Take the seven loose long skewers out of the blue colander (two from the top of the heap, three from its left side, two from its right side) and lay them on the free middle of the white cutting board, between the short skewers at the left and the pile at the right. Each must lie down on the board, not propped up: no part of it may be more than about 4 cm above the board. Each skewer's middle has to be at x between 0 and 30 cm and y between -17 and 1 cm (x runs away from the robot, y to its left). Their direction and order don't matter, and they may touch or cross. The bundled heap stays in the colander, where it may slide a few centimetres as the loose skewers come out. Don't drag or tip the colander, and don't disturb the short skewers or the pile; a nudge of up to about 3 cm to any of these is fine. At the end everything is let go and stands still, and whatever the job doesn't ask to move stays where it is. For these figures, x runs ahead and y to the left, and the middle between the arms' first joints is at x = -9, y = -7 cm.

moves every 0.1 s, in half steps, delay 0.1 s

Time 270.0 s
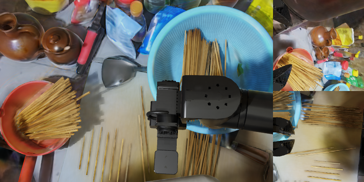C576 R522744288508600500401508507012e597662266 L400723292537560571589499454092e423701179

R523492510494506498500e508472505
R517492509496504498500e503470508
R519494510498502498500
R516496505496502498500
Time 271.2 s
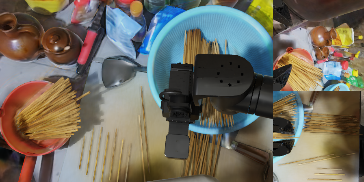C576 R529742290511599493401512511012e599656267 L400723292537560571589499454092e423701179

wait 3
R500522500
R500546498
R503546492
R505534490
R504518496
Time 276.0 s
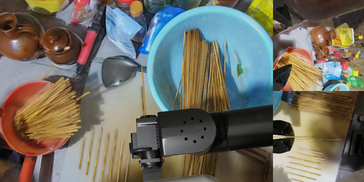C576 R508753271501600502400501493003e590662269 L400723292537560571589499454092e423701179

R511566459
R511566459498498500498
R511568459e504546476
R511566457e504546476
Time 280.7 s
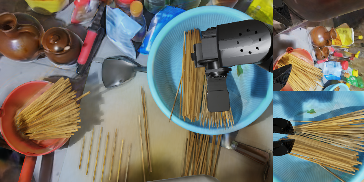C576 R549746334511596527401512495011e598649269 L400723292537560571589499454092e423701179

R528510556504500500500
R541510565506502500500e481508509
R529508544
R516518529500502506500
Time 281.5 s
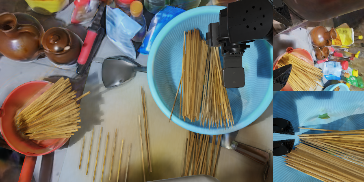C576 R557752350506596528400508495011e591651272 L400723292537560571589499454092e423701179

R505516510
R507512511
R504512506498500502500
R504512504
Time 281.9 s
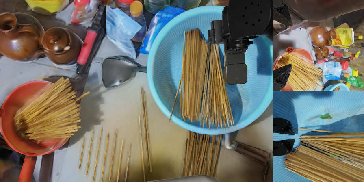C576 R558755351504596527400505495011e588652273 L400723292537560571589499454092e423701179

R506510506500502502500
R504512506
R502508504
hold
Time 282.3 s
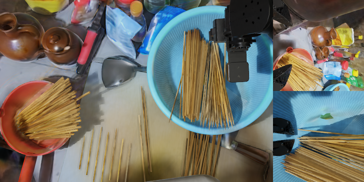C576 R559756353503596527400504496011e586653274 L400723292537560571589499454092e423701179

hold
hold
R496524506498498502500
R495548512
R499546508
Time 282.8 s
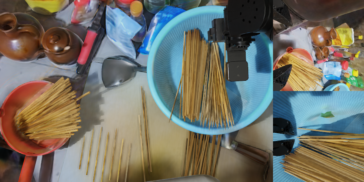C576 R558760354501597526400503495011e582655275 L400723292537560571589499454092e423701179

R504534504
R502518504
R502516498
R504512494500498498489
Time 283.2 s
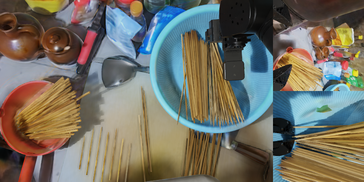C576 R558764355502597526400503495011e577657275 L400723292537560571589499454092e423701179

R504506498500498498489
R500504498500500500494
hold
R500504498
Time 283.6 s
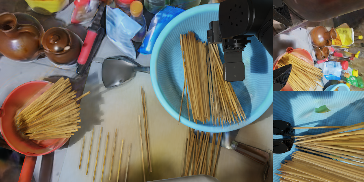C576 R559765355503596526400504494003e577658275 L400723292537560571589499454092e423701179

R500504498
R508496495496502500498
R517490493492504499498
R521474492496498494498
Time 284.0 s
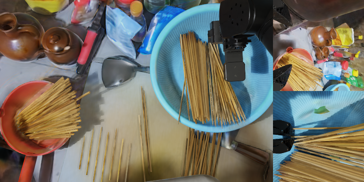C576 R560765354503597524400504495003e577657275 L400723292537560571589499454092e423701179

R518458497503494488498
R501434468511488489498
R482416444517482487498
R469402433521482492498e631476442
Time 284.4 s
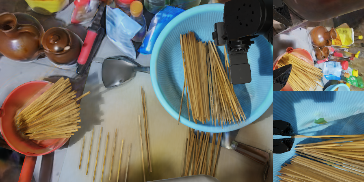C576 R563754348512595529402515489003e589653272 L400723292537560571589499454092e423701179

R458396447524484496498e599484444
R470438476516492501498
R485482489504496502498
R500496502
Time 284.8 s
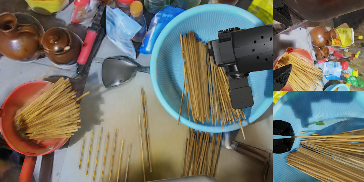C576 R558742341511592539403519484003e604650265 L400723292537560571589499454092e423701179

R502496504
R500496504
R500496502
R500496502
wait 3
R475500484502500502498
R450502468502502504498
R434510453
R458510469
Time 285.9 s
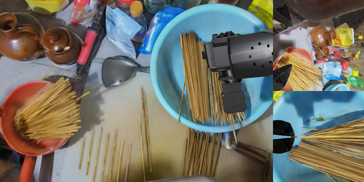C576 R551741337511591540402517487003e604651264 L400723292537560571589499454092e423701179

R454508470500498504498
R449506466502502506498
R434510451500500506498
R456508468
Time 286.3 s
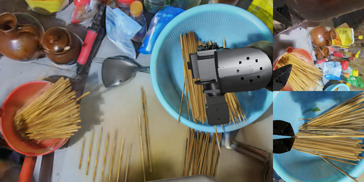C576 R541742331508591541402514488003e603654264 L400723292537560571589499454092e423701179

R454506468498498504498
R449504466500500504498
R430508452500498506498
R455508466e488528499
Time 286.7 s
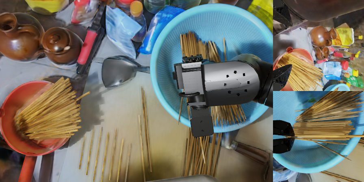C576 R532742325506591541401512488003e601658265 L400723292537560571589499454092e423701179

R456508468500500502498e486530499
R447506464502502504498
R428508450500498506498
R458508469
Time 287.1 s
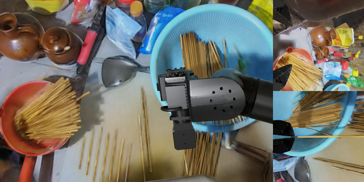C576 R522743318504591542401509489003e597663265 L400723292537560571589499454092e423701179

R458508471500498502498
R449508466502502504498
R430512448
R459512465
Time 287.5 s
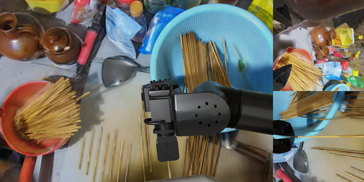C576 R512744312502590543401507490003e592667266 L400723292537560571589499454092e423701179

R460520469500498504498
R455528466502502504498
R442538449498500504498
R451552456498498504498
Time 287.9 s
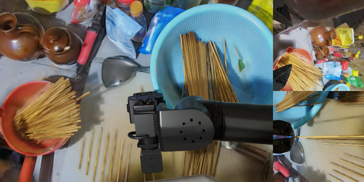C576 R505747308500590544401505491003e588672266 L400723292537560571589499454092e423701179

R466564467500500504498
R476572470500502504498
R486576475
R499578484
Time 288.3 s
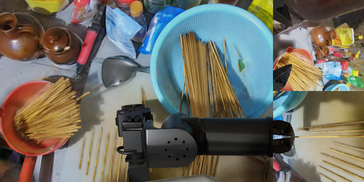C576 R498759303497589545400501492003e583679264 L400723292537560571589499454092e423701179

R507580491500500502498
R505550492e498528480
R505532488e497522484
R500524496
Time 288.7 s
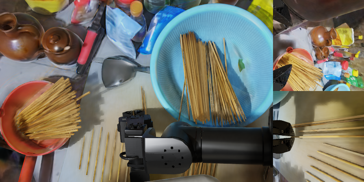C576 R498770301496589545400500492003e581685260 L400723292537560571589499454092e423701179

R500518496498500498514
R498510494498500498511
R496504494498498500509
R498504496
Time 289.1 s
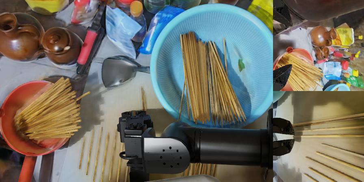C576 R499773302497589545400500492011e581686260 L400723292537560571589499454092e423701179

R500502496
R500502498
hold
R500454498
R502406498502502500500
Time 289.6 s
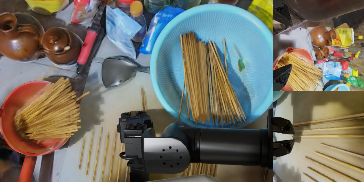C576 R499772300497590543400501492013e581685260 L400723292537560571589499454092e423701179

R495422508
R495470508
hold
hold
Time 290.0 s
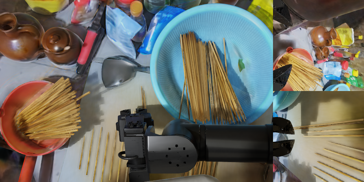C576 R499761301497589545400500492013e585681262 L400723292537560571589499454092e423701179

hold
R513454507
R525410514
R549400540506502502500
R570418550506504502500
R579452546
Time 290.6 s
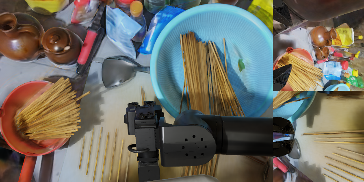C576 R509746306498589545400500494013e593675262 L400723292537560571589499454092e423701179

R565472543
R563486537502502502500
R544488528
R546492528
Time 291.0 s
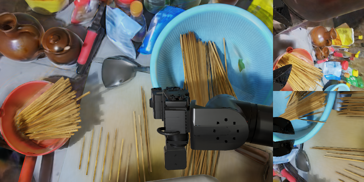C576 R520742312497589546400499495013e602668260 L400723292537560571589499454092e423701179

R552496530502500500500
R571498542504504498500
R546498528
R546496528
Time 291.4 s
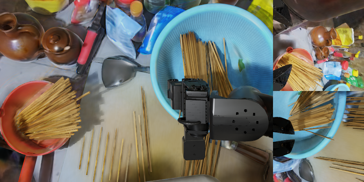C576 R530742318497588547400499496013e608665256 L400723292537560571589499454092e423701179

R554496532502502502500
R571496544504506500500e530490474
R548496530e517496483
R544500526
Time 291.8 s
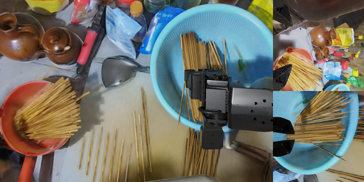C576 R542741325498587549400499498013e614662252 L400723292537560571589499454092e423701179

R554502528
R573496542
R548494530502504500500
R546498532
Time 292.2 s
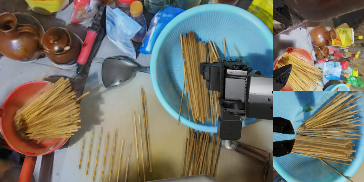C576 R552742330498588548400499498013e617659250 L400723292537560571589499454092e423701179

R551506534502502502500
R567506543
R548504530
R526514526502502498500
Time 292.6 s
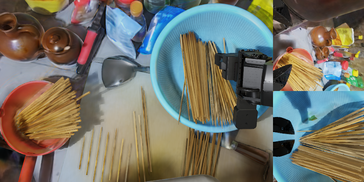C576 R561743336498587549400498499013e618658249 L400723292537560571589499454092e423701179

R514524523
R509528519
R507524513e492518503
R505520510500500500500e494516502
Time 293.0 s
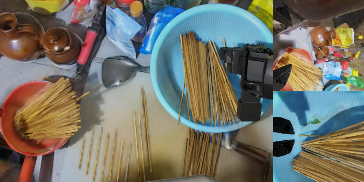C576 R565747340499587550400499499013e617659250 L400723292537560571589499454092e423701179

R501516510
R499512508
R502512506
R502514506500500500500
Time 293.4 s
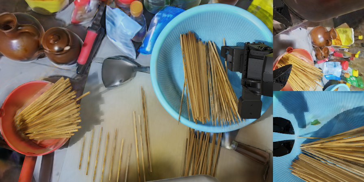C576 R565749342498587550400498500013e616661251 L400723292537560571589499454092e423701179

R502514506
R500512506
R498508502
R498504500
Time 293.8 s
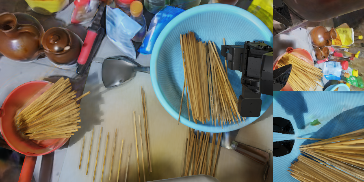C576 R566751344499586550400498500013e615661251 L400723292537560571589499454092e423701179

R498504498
R498504498
R498504498
hold
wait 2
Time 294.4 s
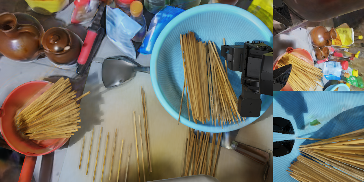C576 R566751343498587550400498500013e614662252 L400723292537560571589499454092e423701179

hold
R497518510500502502500
R497536518500504502500
R499548518498504500500
R499548518496504498500
R499536516
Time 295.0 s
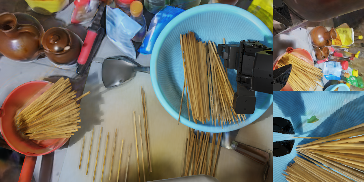C576 R565759347499587549400498502013e610665254 L400723292537560571589499454092e423701179

R499526514
R501516508
R502508504
R500502502500500500487
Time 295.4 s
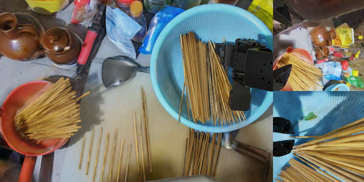C576 R565763349500587549400498503013e607666257 L400723292537560571589499454092e423701179

R500500500500500500487
R500500500500500500492
hold
hold
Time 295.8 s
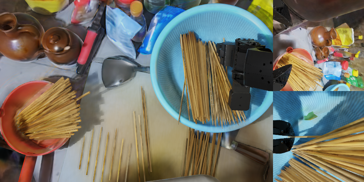C576 R565763349500587549400498503003e607666256 L400723292537560571589499454092e423701179

hold
R506482506506496496498
R511464511511490493498
R511458513511486491498
R509460513511486491498
R505462510511484491498
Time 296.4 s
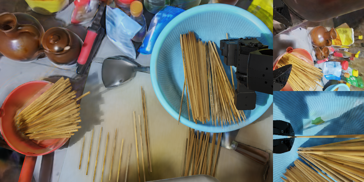C576 R566756351500583555400504494003e610663255 L400723292537560571589499454092e423701179

R507464511509484491498
R502452494503488490498
R496440478497490490498
R492450471496496494498
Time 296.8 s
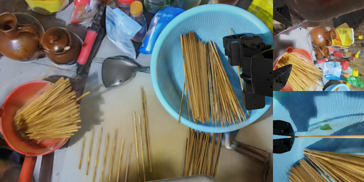C576 R566749349501583556402511485003e613660254 L400723292537560571589499454092e423701179

R494464477
R498480476
R500484480e514506481
R499486486502502500498e511508485
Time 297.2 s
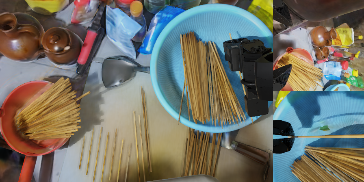C576 R565743345502583556402513485003e615657252 L400723292537560571589499454092e423701179

R497490488
R497492488
R501492490
R501492490502500498498
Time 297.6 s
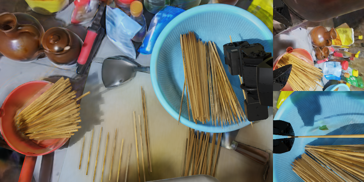C576 R565742342502582557402513485003e617658250 L400723292537560571589499454092e423701179

R501492490
R498494494
R502496498
hold
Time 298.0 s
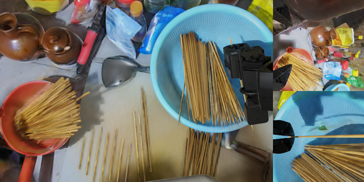C576 R565742341503582557402514485003e617658249 L400723292537560571589499454092e423701179

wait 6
R475502484500502502498
R448502468
R433506459500498504498
R431506460502498504498
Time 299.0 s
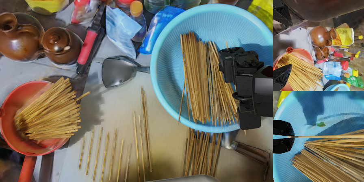C576 R558741336503582558402512487003e617660249 L400723292537560571589499454092e423701179

R435508459502500504498
R431508458
R433508457500498504498
R431508456
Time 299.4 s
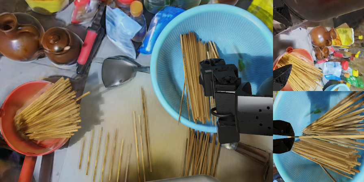C576 R546742329502581559401510489003e614665250 L400723292537560571589499454092e423701179

R435510457500500504498
R433508459
R433508457500498504498
R433508459e470540504
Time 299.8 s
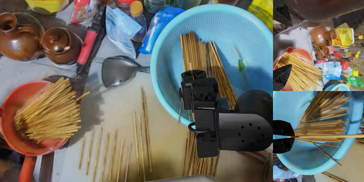C576 R535742322501580560401509490003e610669252 L400723292537560571589499454092e423701179

R437508459500500502498e468542503
R431506458500500504498
R431504458502498506498
R435512457
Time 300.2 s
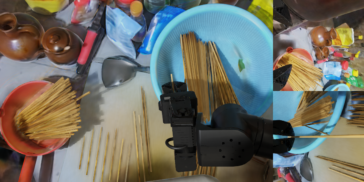C576 R523743315499580560401506490003e604677253 L400723292537560571589499454092e423701179

R435516455500500504498
R435516455
R441526455500500504498
R443534455
